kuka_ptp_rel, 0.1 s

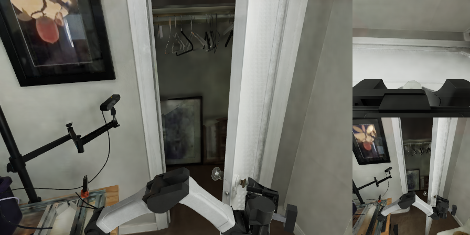R joints -18 147 104 42 -70 87, 579 -9 120, 62 78 -1, 2 -3 -100, 51. Camera 194 -497 667, 20 90 -40, 97 -24 -5

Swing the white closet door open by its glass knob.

PTP_REL {A1 -0.12, A2 0.62, A3 1.39, A4 -0.96, A5 -0.41, A6 -0.39}
GRIP(11.0)
